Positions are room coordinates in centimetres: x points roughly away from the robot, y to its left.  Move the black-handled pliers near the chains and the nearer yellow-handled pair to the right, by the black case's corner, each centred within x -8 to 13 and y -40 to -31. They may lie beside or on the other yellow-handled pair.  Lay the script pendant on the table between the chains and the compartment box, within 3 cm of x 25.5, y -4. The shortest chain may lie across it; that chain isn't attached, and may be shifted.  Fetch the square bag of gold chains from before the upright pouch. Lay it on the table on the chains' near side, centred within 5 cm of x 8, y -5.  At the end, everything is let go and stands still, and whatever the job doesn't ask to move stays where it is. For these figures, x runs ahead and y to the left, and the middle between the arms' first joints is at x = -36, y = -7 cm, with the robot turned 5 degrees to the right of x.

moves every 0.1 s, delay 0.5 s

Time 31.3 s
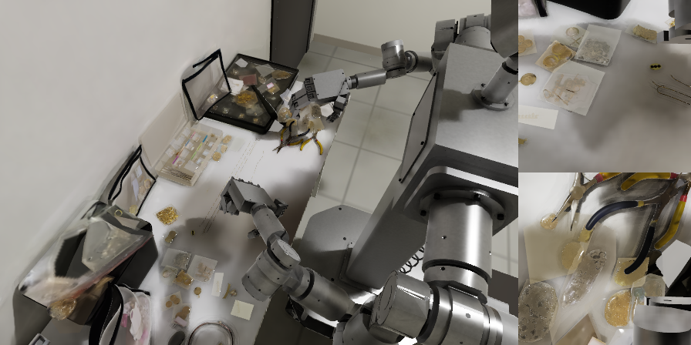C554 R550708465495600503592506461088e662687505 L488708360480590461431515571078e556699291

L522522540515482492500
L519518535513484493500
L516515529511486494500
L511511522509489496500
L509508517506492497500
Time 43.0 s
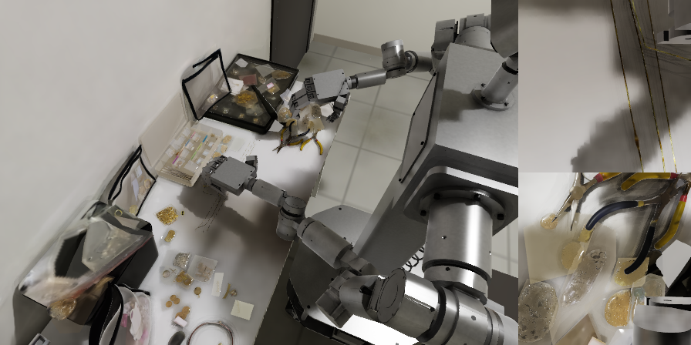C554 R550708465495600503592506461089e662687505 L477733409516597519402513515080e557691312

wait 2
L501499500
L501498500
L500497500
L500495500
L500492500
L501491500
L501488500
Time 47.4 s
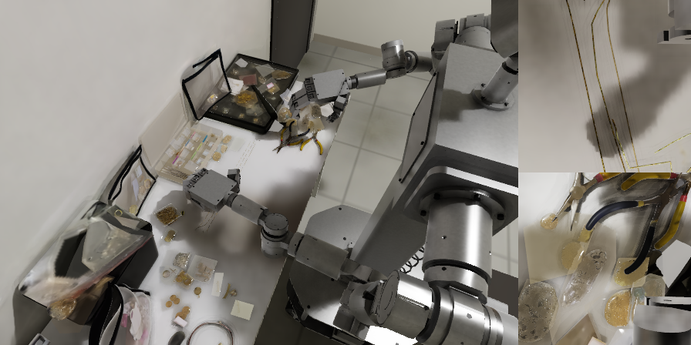C554 R550708465495600503592506461089e662687505 L464727389516597516402514517080e561694309

hold
hold
hold
hold
L502505500506500499500
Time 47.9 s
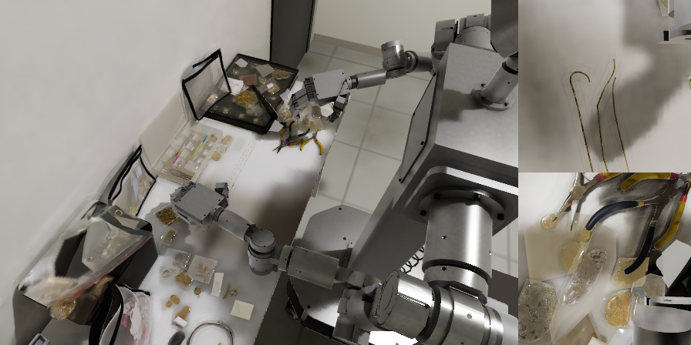C554 R550708465495600503592506461089e662687505 L457728379517598514403514518080e557696304

L504505505512501499500
L502507499508500499500
L498512491
L499509496
L500507499
L499506500
L499505500
L500504500
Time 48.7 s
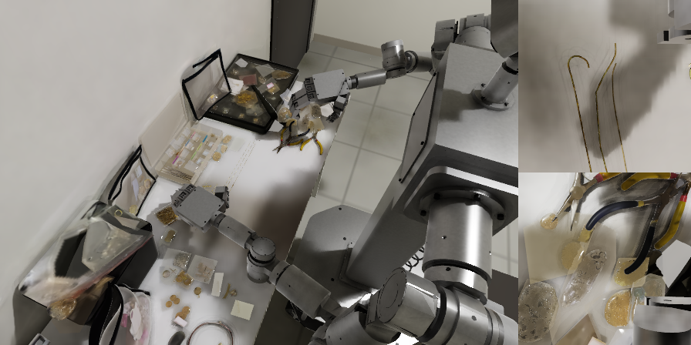C554 R550708465495600503592506461089e662687505 L457729380518595526403513519080e544697286

L500503500
L499503500
hold
hold
hold
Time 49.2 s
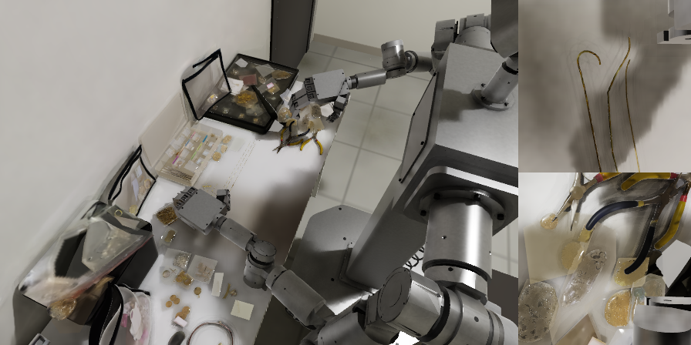C554 R550708465495600503592506461089e662687505 L458733380518595526403513519080e539695282

hold
L507500495
L512500492
L513501486
L511501481
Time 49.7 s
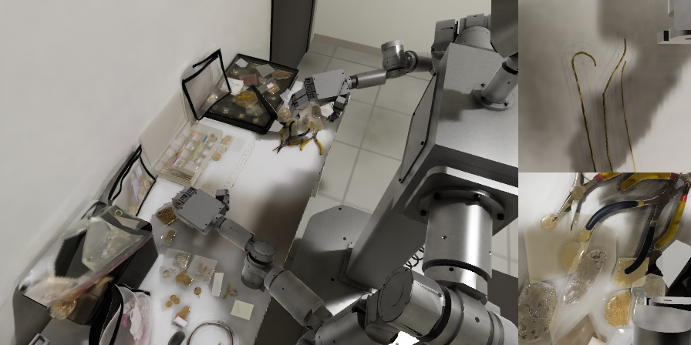C554 R550708465495600503592506461089e662687505 L457733380517595526403512519080e538694281

L507502479
L503502477
L505501480
L508501485
L506501492
L502501498
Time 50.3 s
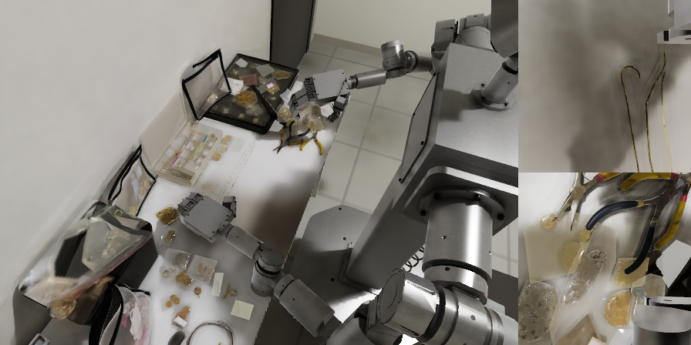C554 R550708465495600503592506461089e662687505 L463733374517595525403512520080e544697275

hold
hold
L504500498
L509500497
L512500497
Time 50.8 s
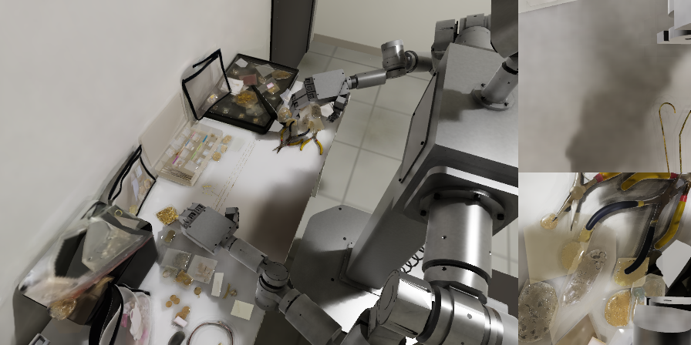C554 R550708465495600503592506461089e662687505 L465733366517595526403512519080e548698268

L512500496
L513501495
L512501495
L511501495
L511501495
L506500497
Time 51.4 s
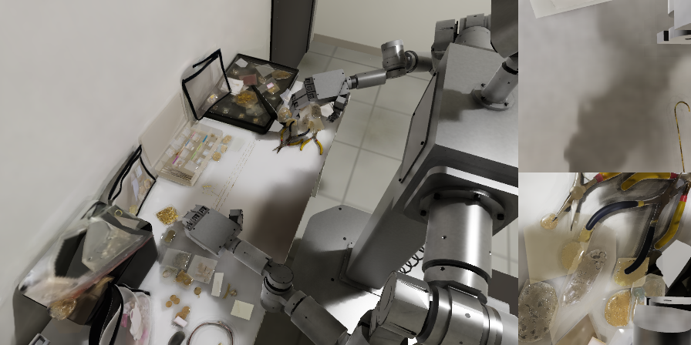C554 R550708465495600503592506461089e662687505 L468733364516596525403511519081e551699267

hold
hold
hold
L496501499
L491500499
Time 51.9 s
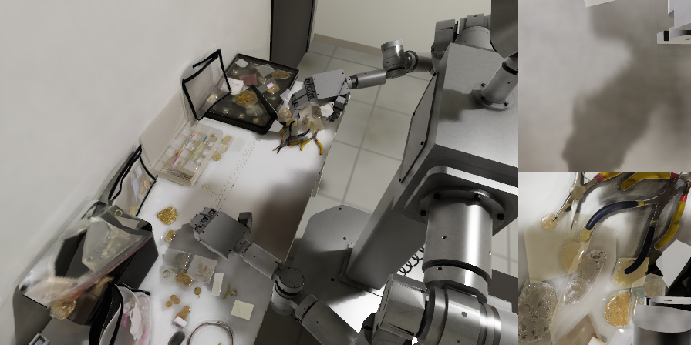C554 R550708465495600503592506461089e662687505 L474733362517595525403512519081e556700264

L489499500
L489500501
L489500502
L490499503
L495499502
hold
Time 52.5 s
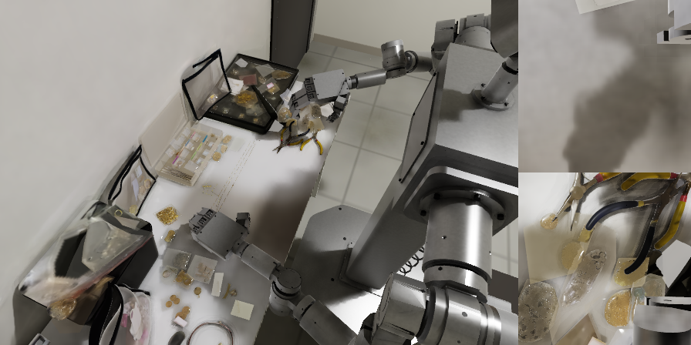C554 R550708465495600503592506461089e662687505 L472733362517595526403512519080e555699264

L500498500
L500497500
L500495500
L500491500
L501486501
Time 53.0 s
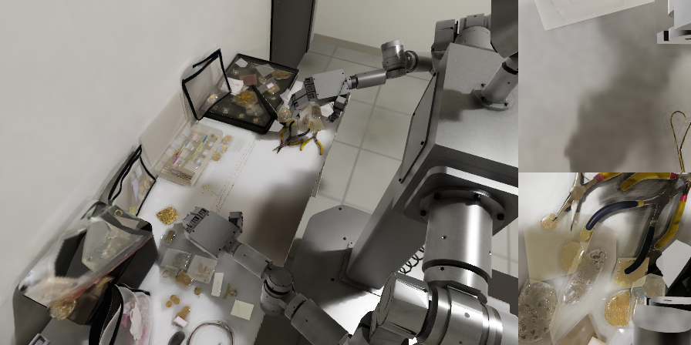C554 R550708465495600503592506461089e662687505 L467733362517595525403512519079e551699266

L501482501
L501489502
L498497499
hold
hold
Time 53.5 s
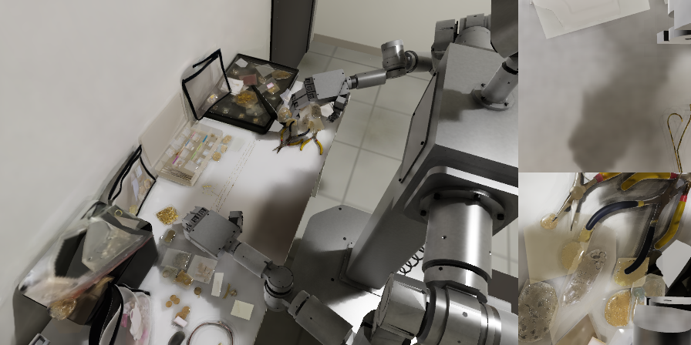C554 R550708465495600503592506461089e662687505 L467731362516596524403511519080e555700268

hold
hold
L492499505499502500500
L483499510497504501500
L474497514496506501500
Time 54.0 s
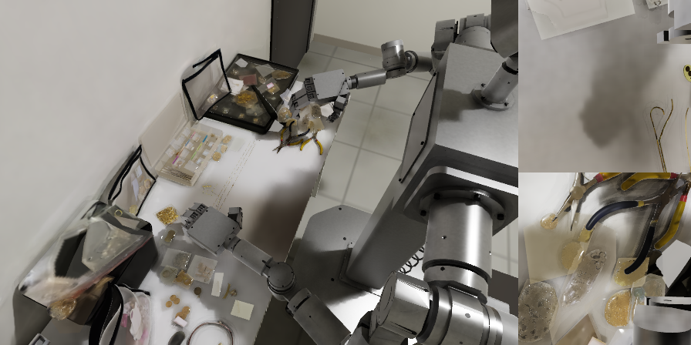C554 R550708465495600503592506461089e662687505 L467727362517595525403512519080e548698265

L468495517496508502500
L468495517496508502500
L470495517495507501500
L476495514496506501500
L481495511498505502500e485490516
L490497507
L498499502
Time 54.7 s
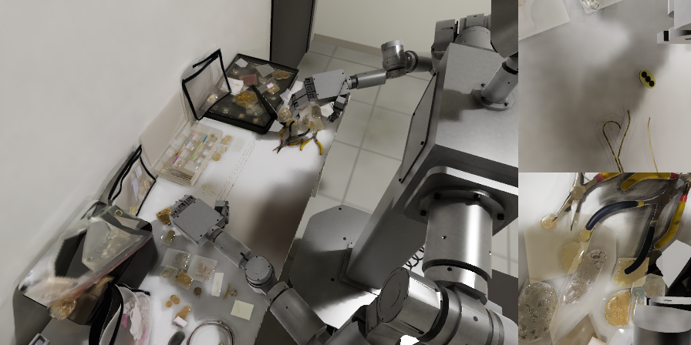C554 R550708465495600503592506461089e662687505 L456727368518597517405513528080e535692269

hold
hold
hold
L500501503500492499500
L501503506500485499500
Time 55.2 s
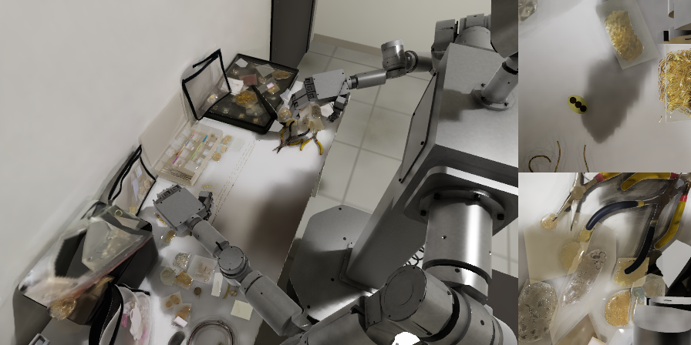C554 R550708465495600503592506461089e662687505 L446725373518598511407513535080e525686276

L502503508500484500500
L501502509500483500500
L502503509500483500500
L502503509500484500500
L502503508500484500500
L502503508500484500500e517496538
L502502509500483500500e514491540
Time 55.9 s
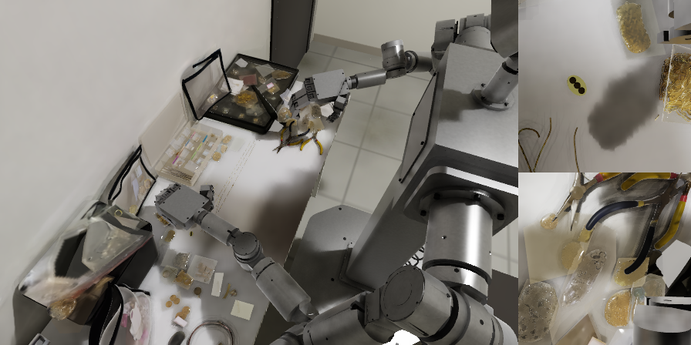C554 R550708465495600503592506461089e662687505 L447726376515598514402513516080e529689283

L502502509500483500500
L501504505500491500500
L500506502
L500507500
L500505499
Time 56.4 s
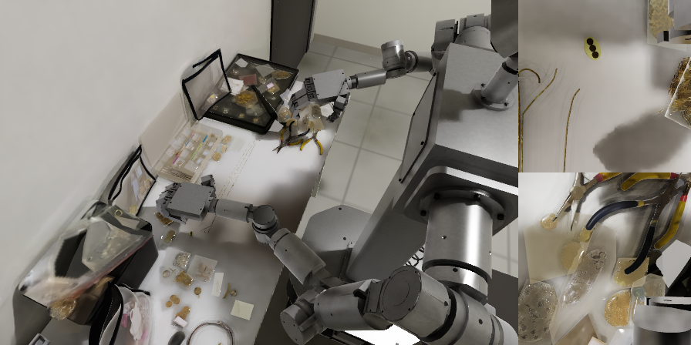C554 R550708465495600503592506461089e662687505 L448729380511598518402514484080e538690302

L504502501500507501500
L508501502499515501500
L511501500500518500500
L513502499500518499500
L513500498500518499500
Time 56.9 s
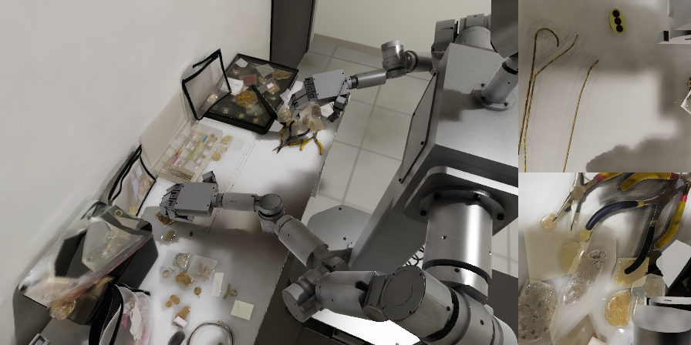C554 R550708465495600503592506461089e662687505 L449732383509597520405515473080e539686309

L514502496500518500500
L508502497500510500500e501504483
L502501498e504503499
hold
hold
